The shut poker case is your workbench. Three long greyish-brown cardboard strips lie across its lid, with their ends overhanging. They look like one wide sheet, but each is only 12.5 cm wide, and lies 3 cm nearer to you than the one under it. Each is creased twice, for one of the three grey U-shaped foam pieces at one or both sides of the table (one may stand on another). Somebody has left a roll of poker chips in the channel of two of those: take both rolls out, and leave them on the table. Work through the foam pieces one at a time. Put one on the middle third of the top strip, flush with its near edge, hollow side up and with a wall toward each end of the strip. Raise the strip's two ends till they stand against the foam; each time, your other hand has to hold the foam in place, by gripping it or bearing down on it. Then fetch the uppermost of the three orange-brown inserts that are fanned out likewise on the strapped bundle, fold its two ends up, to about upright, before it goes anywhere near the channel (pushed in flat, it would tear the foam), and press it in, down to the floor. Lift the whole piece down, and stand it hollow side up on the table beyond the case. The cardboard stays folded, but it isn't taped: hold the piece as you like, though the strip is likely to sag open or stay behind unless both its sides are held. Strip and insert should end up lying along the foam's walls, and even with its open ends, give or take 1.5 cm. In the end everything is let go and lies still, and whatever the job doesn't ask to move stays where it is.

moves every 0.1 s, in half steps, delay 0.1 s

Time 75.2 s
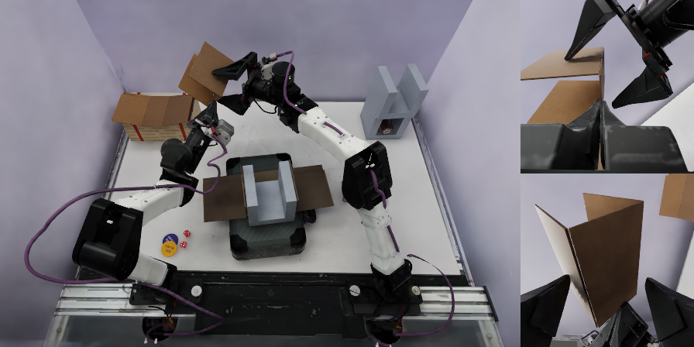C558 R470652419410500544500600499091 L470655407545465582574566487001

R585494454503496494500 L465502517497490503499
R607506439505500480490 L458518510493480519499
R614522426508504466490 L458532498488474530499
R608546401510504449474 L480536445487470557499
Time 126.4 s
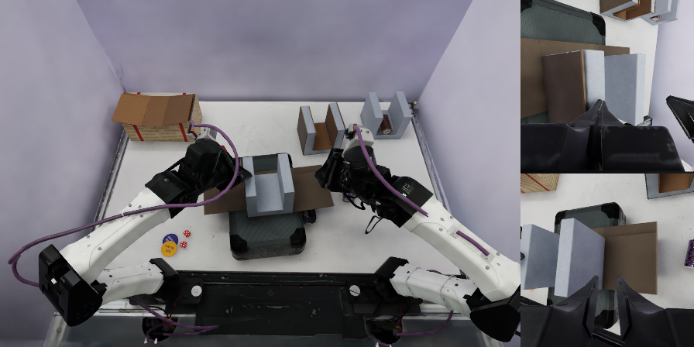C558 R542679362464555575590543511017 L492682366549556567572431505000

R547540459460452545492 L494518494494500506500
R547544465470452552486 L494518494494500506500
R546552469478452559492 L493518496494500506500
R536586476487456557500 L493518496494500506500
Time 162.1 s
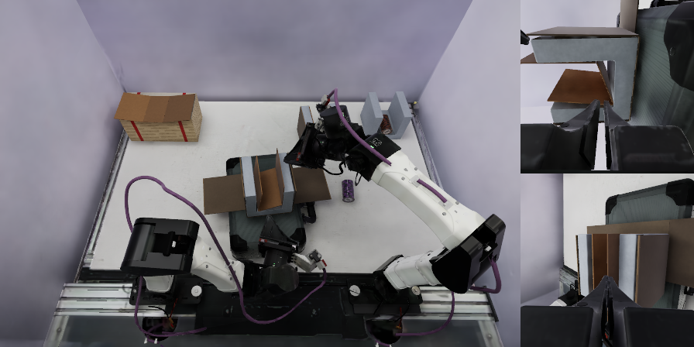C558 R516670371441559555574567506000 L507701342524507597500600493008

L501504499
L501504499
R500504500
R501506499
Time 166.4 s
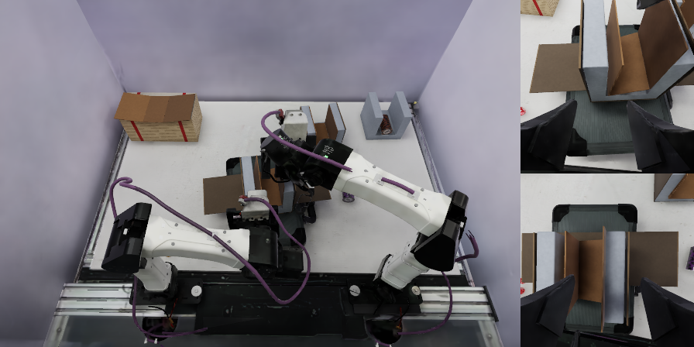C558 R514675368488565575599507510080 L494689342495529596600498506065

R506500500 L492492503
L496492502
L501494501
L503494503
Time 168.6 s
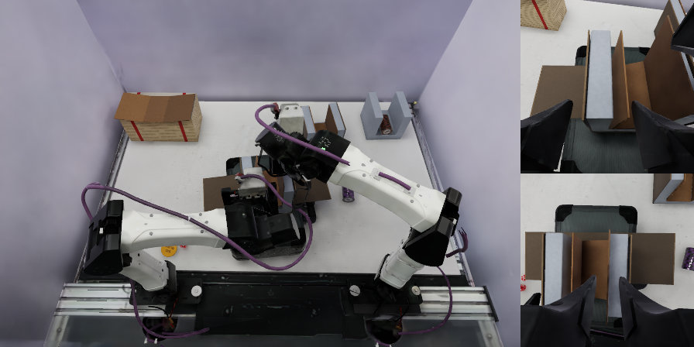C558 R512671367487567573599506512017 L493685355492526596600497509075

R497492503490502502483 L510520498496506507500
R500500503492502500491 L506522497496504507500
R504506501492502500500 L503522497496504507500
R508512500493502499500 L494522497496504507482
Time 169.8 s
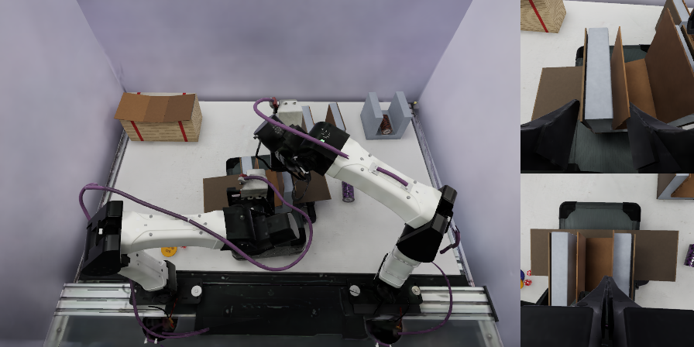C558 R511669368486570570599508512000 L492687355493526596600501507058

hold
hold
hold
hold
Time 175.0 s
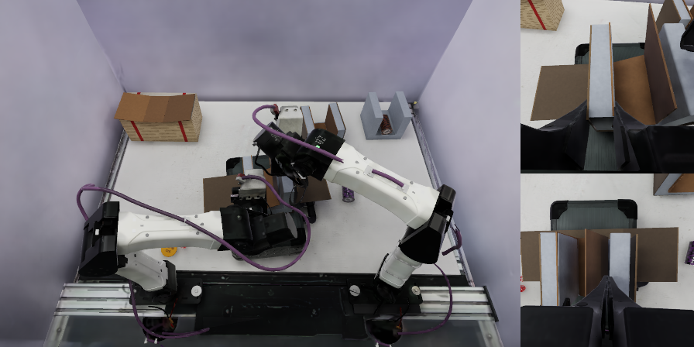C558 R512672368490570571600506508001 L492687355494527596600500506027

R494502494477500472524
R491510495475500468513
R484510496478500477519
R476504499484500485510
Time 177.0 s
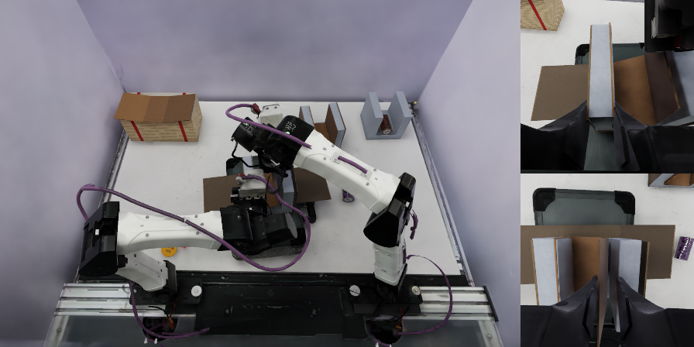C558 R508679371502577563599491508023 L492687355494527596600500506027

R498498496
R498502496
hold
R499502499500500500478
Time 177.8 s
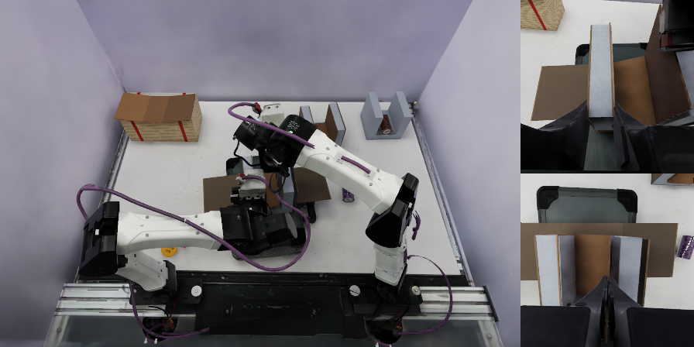C558 R508678370500578562599493509002 L492687355494527596600500506027

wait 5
R499508504
R496514507503500503499
R497522506
R496526504
R497522503502498504499
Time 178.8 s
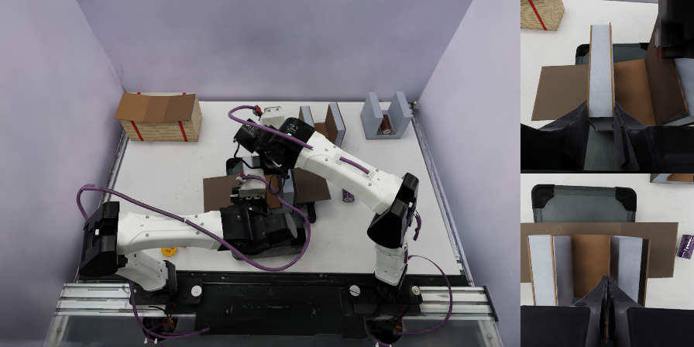C558 R509682370502578562599491508002 L492687355494527596600500506027

R500522500500498503499
R500512500
R499504499
hold
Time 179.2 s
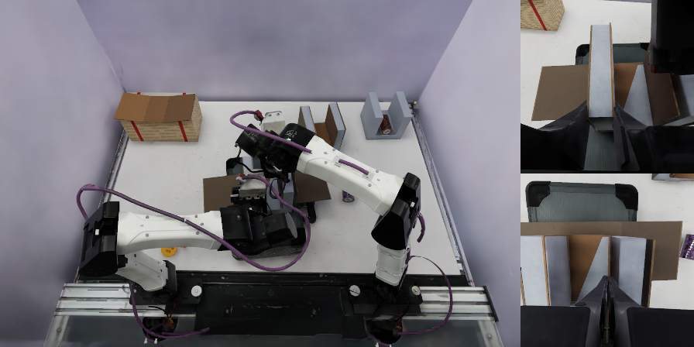C558 R509685370501578562599492508002 L492687355494527596600501506027

hold
hold
R499500499500498500514
R499500499500498500508
R500500500500498500507
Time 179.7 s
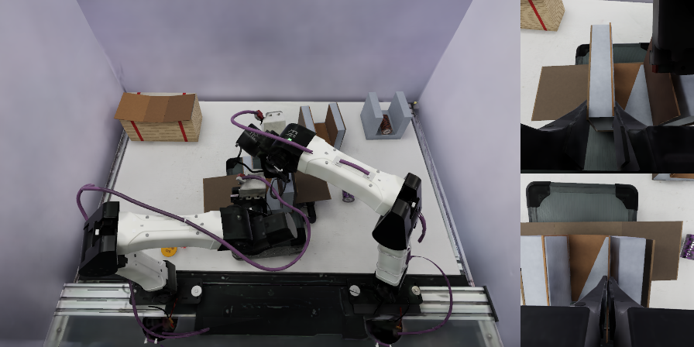C558 R509685370501578562599493508011 L492687355494527596600500506027

hold
hold
hold
hold
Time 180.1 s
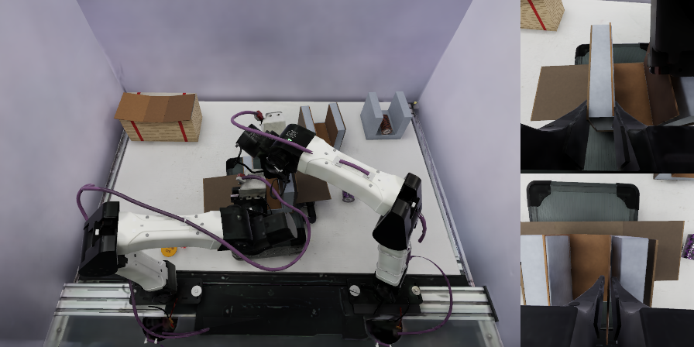C558 R509685370501579562599493508009 L492687355494527596600500506027

R507484496498500496500
R512470490496500493500
R507452496498500496500
R500442503501500499500
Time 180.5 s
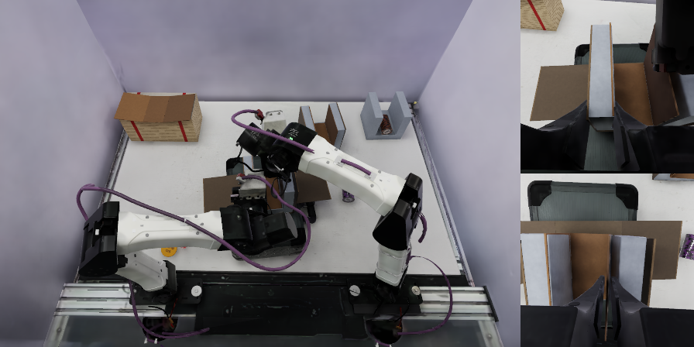C558 R510680370500578562599494508009 L492687355494527596600500506027

R495460509507502504513
R493482513513502507513
R502502510516504507528
R510498510522504512519
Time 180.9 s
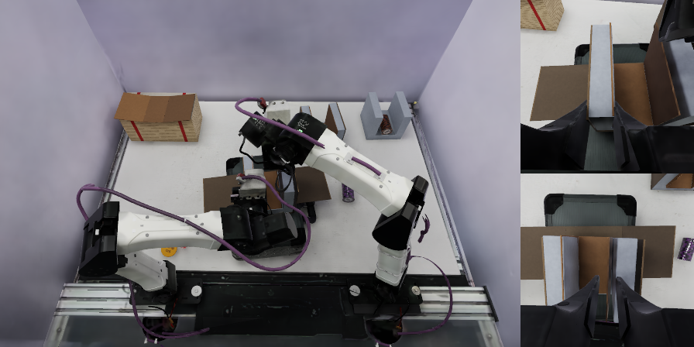C558 R510676370497576564600497508026 L492687355494527596600500506027

R514484508529504516532
R514474508532504519519
R513478507530504518532
R510488504527504515519
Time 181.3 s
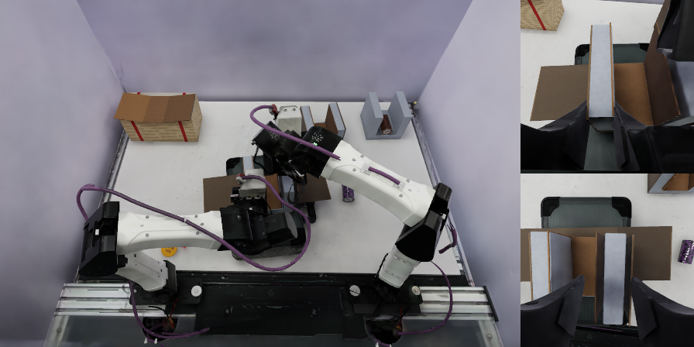C558 R515675368492570571600503507062 L492687355494527596600500506027

R502502504519504509514
R496508504513502504500
R488512510509502503500
R485518510507502501500
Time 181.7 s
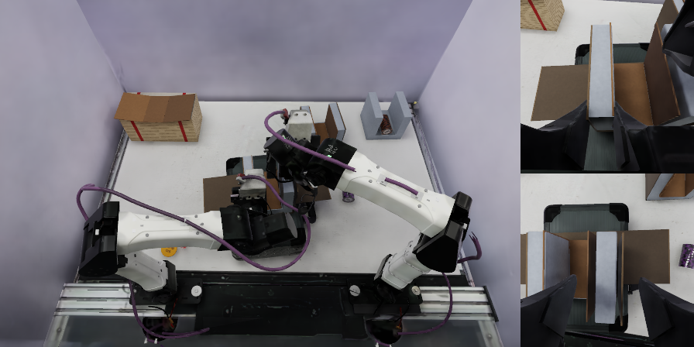C558 R517676368490565575600507507076 L492687355494527596600500506027

R485530510507502501500
R485536510509502503500
R492550506506502500500
R496556502503502497500
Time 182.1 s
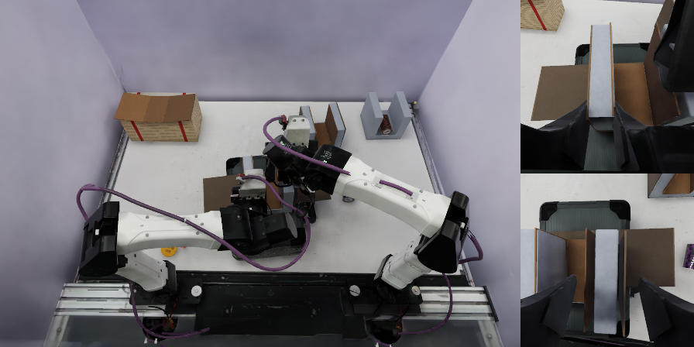C558 R517683368491566575600506507076 L492687355494527596600500506027

R494536503
R492516506506502500500
R490498507509502503483
R493496507509502503483
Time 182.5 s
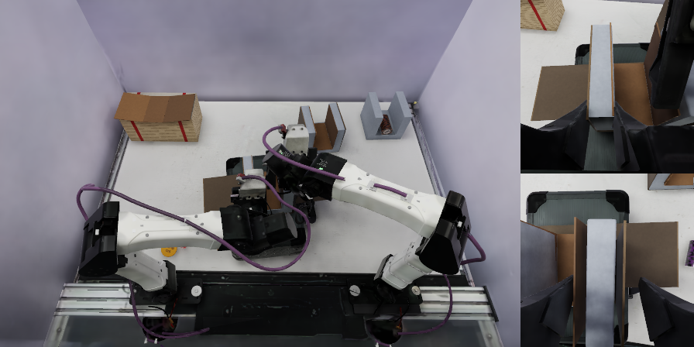C558 R517688368491566574600505507072 L492687355494527596600500506027

R497498506506502500487
R497498506
R494498506
R494500506
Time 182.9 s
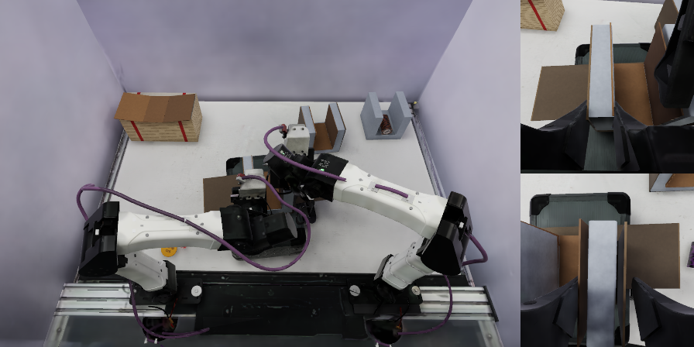C558 R517687368491566575600506507059 L492687355494527596600500506027

R494500506
R494500506
R496500504
R494502503
R494504503
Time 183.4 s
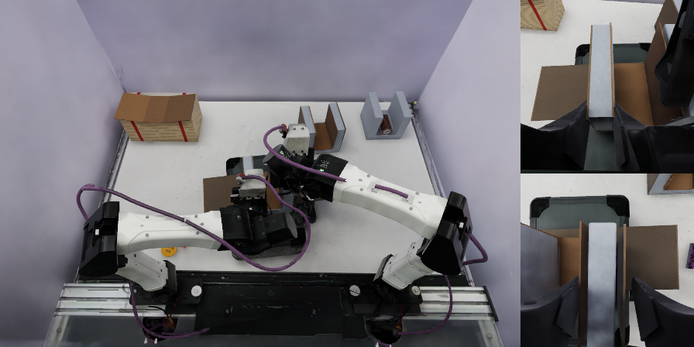C558 R517687368492564576600505507059 L492687355494527596600500506027

R496504502
R496504502
hold
hold
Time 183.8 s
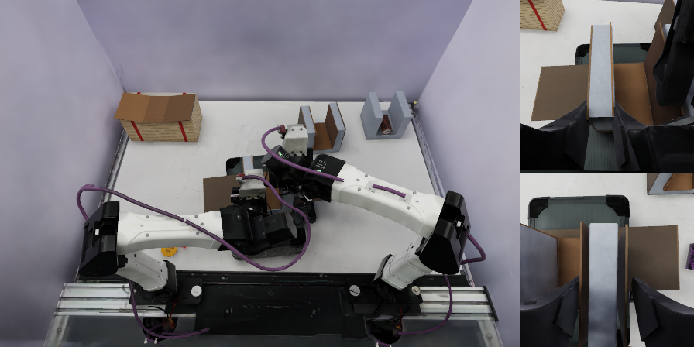C558 R517688368493564576600504506059 L492687355494527596600500506027

R499496501
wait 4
R499496499
R500498500500500503461
R500500500500500500461
R500500500500500500472
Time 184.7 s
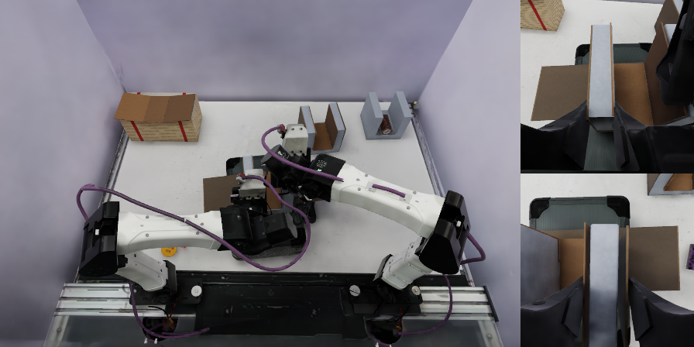C558 R516687368492564576600505507029 L492687355494527596600500506027

R504502498500500500492
R504500498500500500492
R504500498500500500492
R504500498
R503502500
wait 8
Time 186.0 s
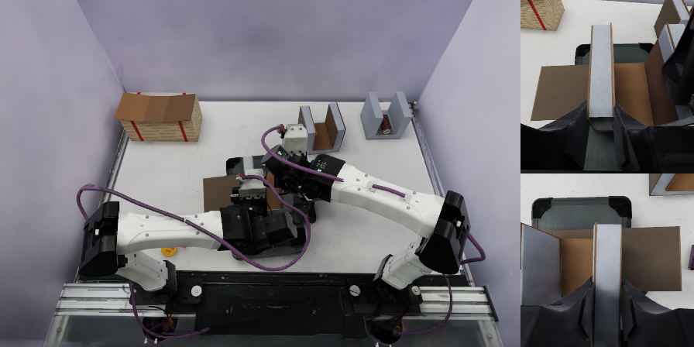C558 R516687368491564576600505507028 L492687355494527596600500506027

hold
hold
hold
R503482503500498497490 L509478508
R505462510498496496490 L517454517501504501490
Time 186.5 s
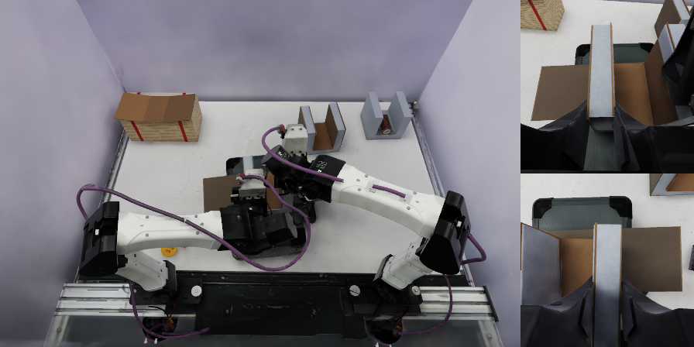C558 R516687368491564576600506507028 L492687355494527596600500506027

R500450538503494497490 L519446541504504501490
R493446562508492500490 L523444563507504498490
R488460585511490500490 L521460586508504500490
R484472601513490501490 L520474598510506501490
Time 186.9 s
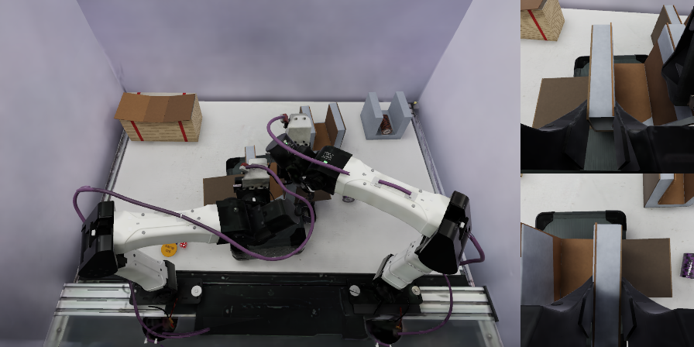C558 R518680375491561579600506507028 L494680362493524597600502507027

R485480615514490500490 L521482614514508500490
R486478625516488501490 L526482624518508501490
R492476636517490500490 L529478635521508498490
R494478640518490498490 L532478641525508496490
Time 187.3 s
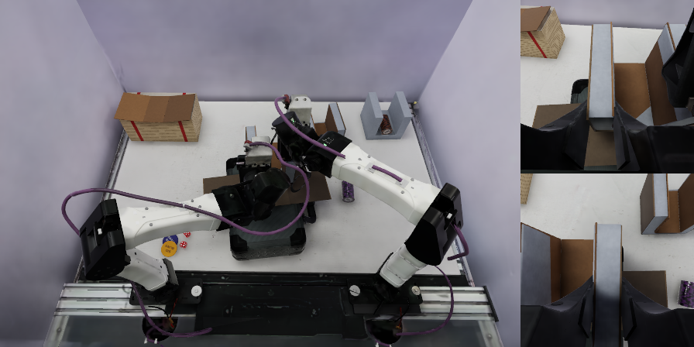C558 R519679393490555583600506508028 L495679379492519598600503508027

R490482642517490500490 L527482644525508496490
R488486640518490501490 L522484642525508496490
R487488639517490502490 L521488641524508498490
R487488639516492504490 L518490641521508501490
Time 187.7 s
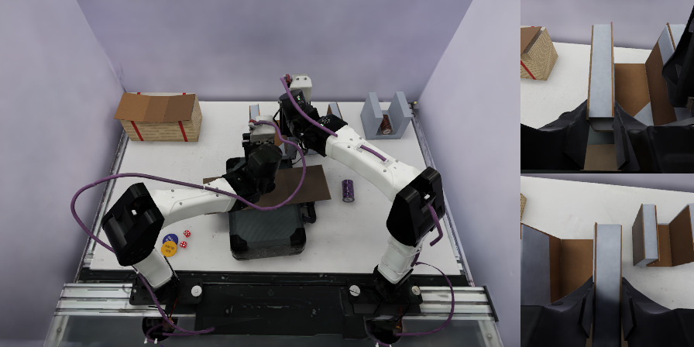C558 R521679413491550586600504508028 L497681400491511599600501509027

R484504628510492504490 L512506630514506500490
R482520615506494506490 L509524619508506500490
R481556584496494504490 L505558588497504500490
R480584561487494505490 L503586564489504497490
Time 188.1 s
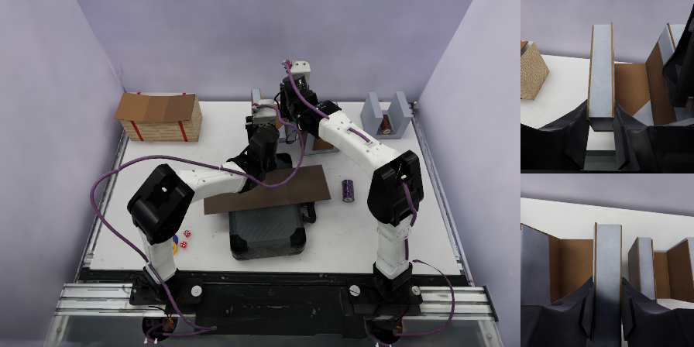C558 R522684431491548587600503508028 L498686417491509599600500509027

R481600540480494503490 L500600541482504499490
R484606526476496502490 L498604528477504498490
R482596519476496502490 L498592520476504499490
R485586513475496501490 L502582516476506499490
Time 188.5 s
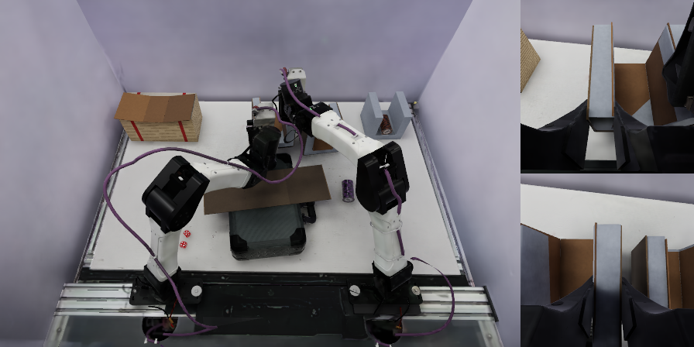C558 R521701435491557582600503509028 L498701421490519598599501510027

R486566512482498502490 L502562516483506498490
R488554513486498503490 L503548514489506497490
R490546507492498503490 L505544510493506499490
R492542506493498502490 L503540511496506502490
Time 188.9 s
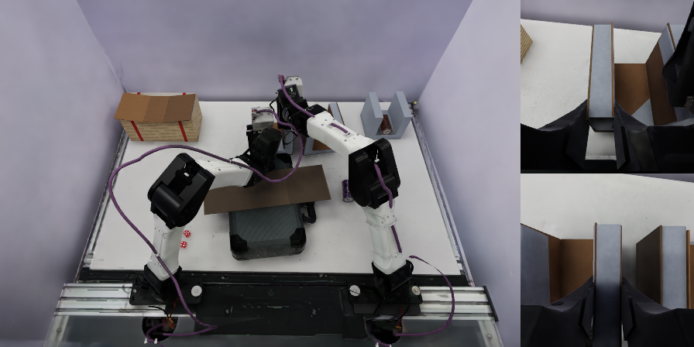C558 R521709436492563577600503509028 L497709422489526596599501511027

R492532506494498503490 L505530510497506500490
R492524506 L502524510499506501490
R490520505 L502518510499506501490
R490518505 L500516508499506501490
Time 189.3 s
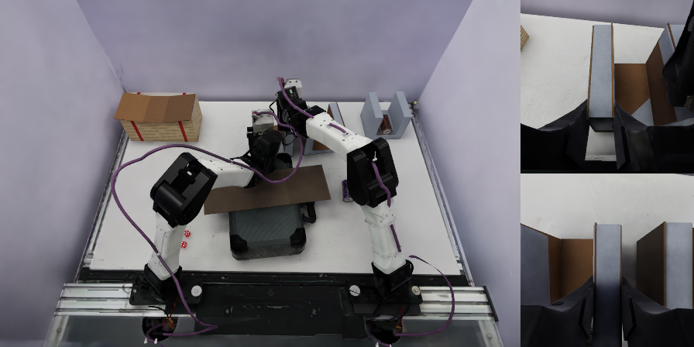C558 R521711436492564577600502509028 L498711422489527596599500511027

R489518506 L500516508499506501490
R490518505 L500516508499506501490
R490516505 L502514507499506501490
R489508503 L500508506
R490502502
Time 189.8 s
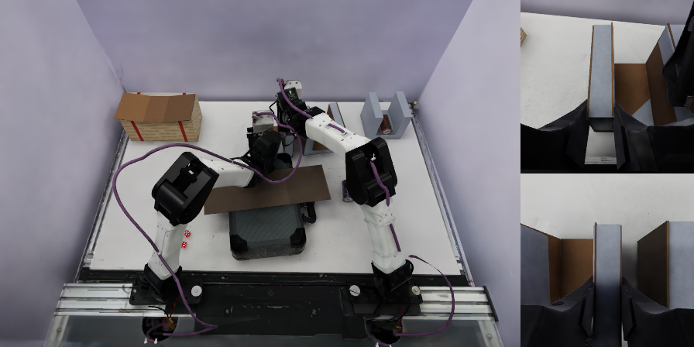C558 R521713437492564576600503508028 L498713423490527596600501510027

R492502500
R492502500
R493502499 L503502497
R496502499 L503502497
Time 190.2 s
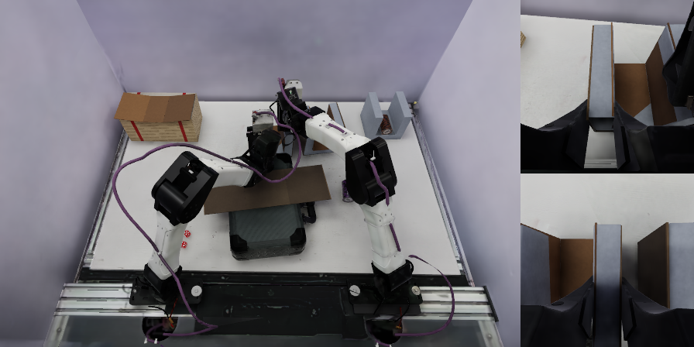C558 R521713437492564576600504507028 L497713423491527596600501509027

L504502496
L504502496
L504502496
L504502496
L504502496
R499500499500500500523 L503502497500500500523
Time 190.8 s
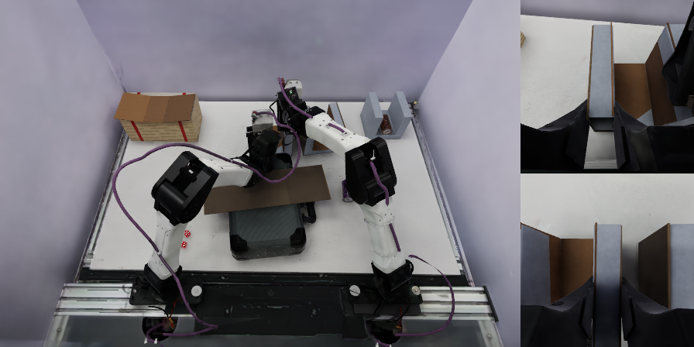C558 R521713437491564576600504508028 L497713423491527596600501509027

R499500499500500500523 L503502497500500500523
R501500499500502500520 L503500497500500500520
R506496503 L504498498
R507494504503506497500
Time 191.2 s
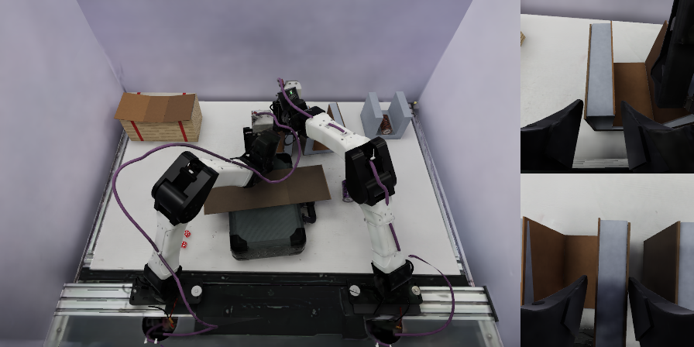C558 R520714437488566574599506511050 L497713423492528596600501508049

R509492505504506496500
R509492505506506497500
R511476488503506497500 L497486480499498501500
R512460473498504496500 L493476461497496503500
R510442460 L494462442497496503500
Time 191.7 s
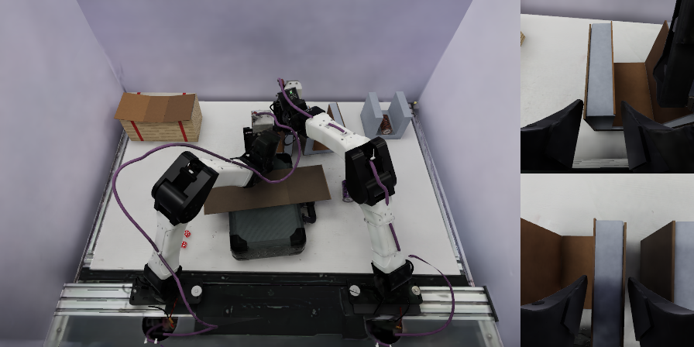C558 R521714436491566575600504509050 L497714422491528595600502508049

R509420450 L495440432
R502394452507500504500 L501412435504496496500
R496380458512500508500 L501406441507496496500
R496406466510502507500 L495430459506496497500
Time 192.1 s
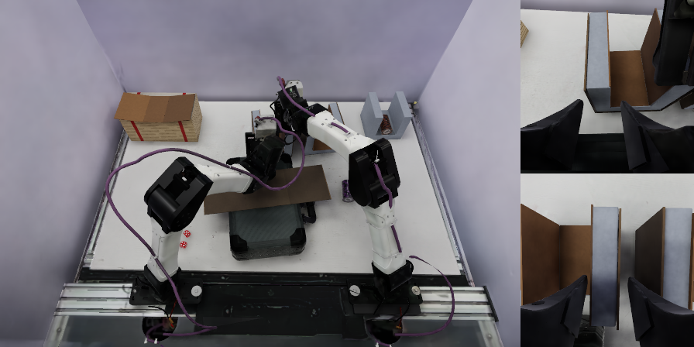C558 R522706432492567574600502509050 L500707413493529596600502507049

R499444475504502504500 L487460473
R501474482 L483482486499494501500
R501484484 L483492489499494501500
R500480489 L484486491
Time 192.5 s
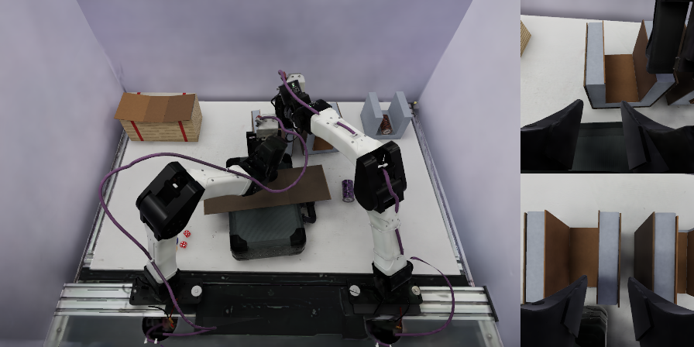C558 R522702430491566575600503509050 L501704410494528596600501506049

R498478490 L484482493
R498478490 L486482495
R498478493 L491480497
R500478494 L496486499
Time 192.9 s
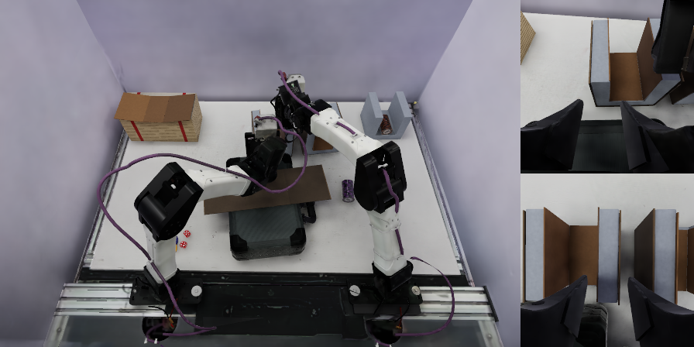C558 R521701429491566575600504508050 L499702409492528596600501508049

R501488496
hold
R501512499 L503506500
R501516499 L503506500
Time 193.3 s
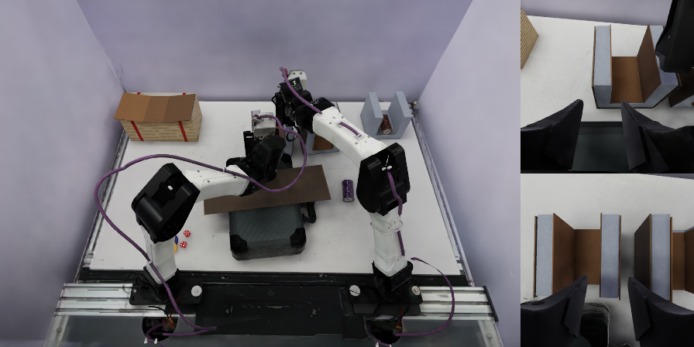C558 R521697429491564576600505508050 L499701409491527596600501509049

R500514500 L503504500
R500512500 L500504500
R499510501 L501504501
R499510501 L501504501
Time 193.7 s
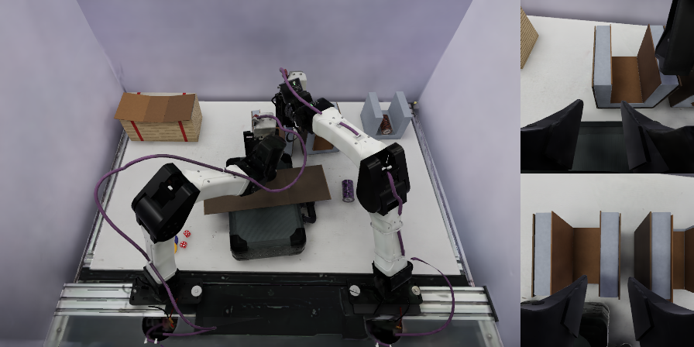C558 R522698428491565576600504508050 L499701409491527596600501509049

R499508501 L501504501
R499506501 L503504500
R499506501 L503504500
R543478510517496500500 L454522490476512502500
R587446519534494502500 L406538480453524503500
R636434516542496502500 L358534470442528497500
R659396527554496507500 L338510468443526487500
R665386532561498508500 L358502446446526476500
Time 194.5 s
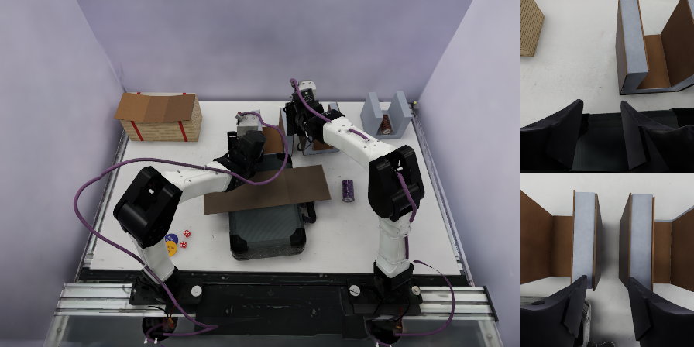C558 R538701426493560580600501508050 L478705408495547588600502504049

R652406526561492505500 L380516423445530470500
R645432519557490504500 L398534392442532465500
R645448516554488501500 L406538372444532458500
R646446514554488501500 L430534353449530446500
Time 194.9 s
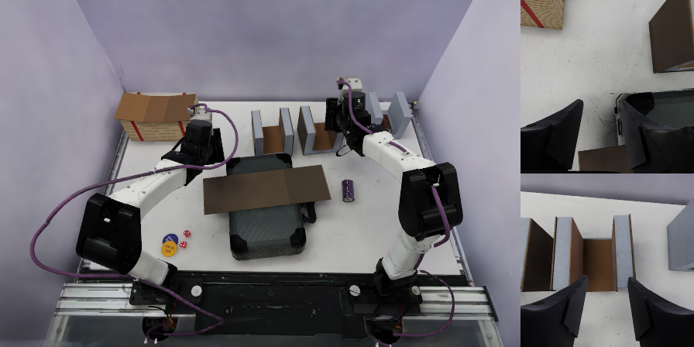C558 R565696426495543590600502504050 L455706397508565575599486502049

R653436513557488501500 L450526343456528436500
R645442510558490500500 L480522335465526423500
R636454508555488497500 L498516333474524414500
R615494507552490494500 L521506341488520406465
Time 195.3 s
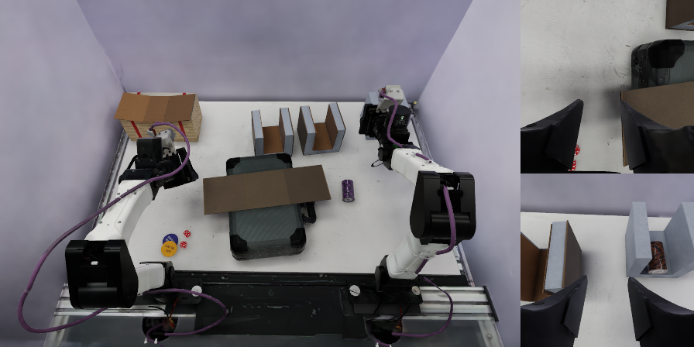C558 R593696426500526597600503500050 L442710375529572563590457507049

R604530510545490493500 L538492352501516397465
R584576516537492493500 L548504391512512412460
R574594518529494492500 L546520425517508430483
R548582534521494492500 L551542455512512456490
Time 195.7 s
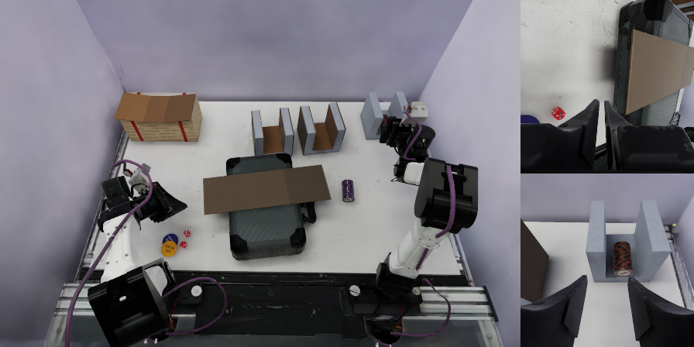C558 R610711426501515599600504498050 L443716356551557564566426513000

R524564547514494494500 L545554473506512473500
R507520542514492494500 L528530494509510484500
R504482537517492494500 L517504505512508490500
R499458527518492492500 L510484512515508493500
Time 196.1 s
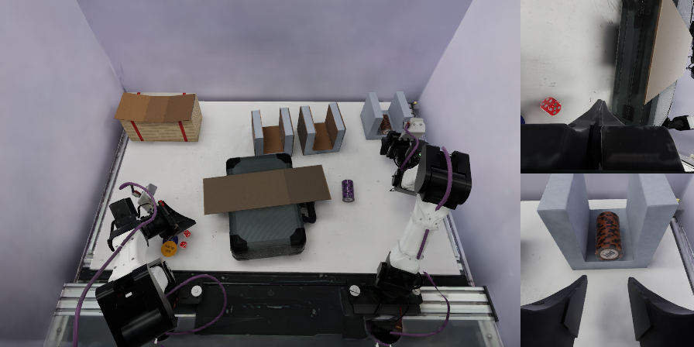C558 R614725429503516599600505497050 L447725352557553563560421514000

R498458523517492494500 L510480510513508493500
R499466521514492494500 L513482504510508493500
R498468520513492495500 L516484501508510491500
R499474516510494495500 L514486500507508493500
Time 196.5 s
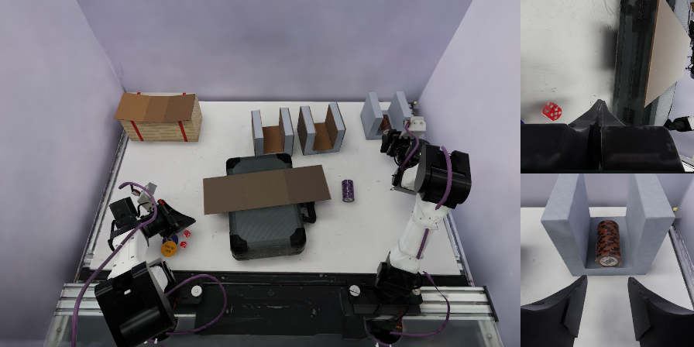C558 R614721431501511599600503499050 L447724353558551564559420511000

R499490507506496497500 L511490500504506493500
L506494500503504497500
R501508499
R504508498
